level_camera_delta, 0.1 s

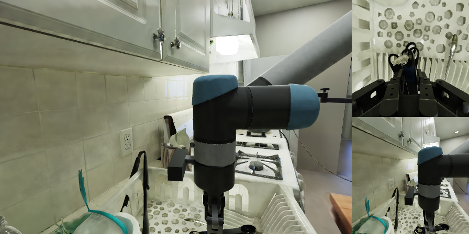R 68 280 299, 1 100 0, 18 0 98, 22. Camera 380, 0 15 99, 100 2 0

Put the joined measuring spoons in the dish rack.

R496503502500500501478
